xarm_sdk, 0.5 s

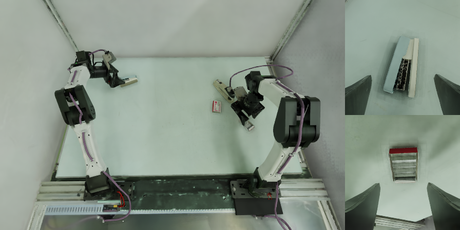R 316 -331 50, 1 0 -100, 55 -84 1, 65. L 576 319 72, 45 -77 -44, -86 -51 1, 85. Camera -104 35 867, 48 0 -88, -1 -100 -1
right.set_servo_cartesian([315.7, -331.2, 50.5, 179.7, -0.2, 33.3])
right.set_gripper_position(647)
left.set_servo_cartesian([575.6, 319.0, 71.9, 179.3, -63.7, -58.9])
left.set_gripper_position(850)

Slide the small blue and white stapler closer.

right.set_servo_cartesian([313.5, -333.1, 22.2, 179.9, 0.1, 35.3])
right.set_gripper_position(638)
left.set_servo_cartesian([589.8, 302.8, 38.2, 180.3, -63.7, -58.8])
left.set_gripper_position(800)
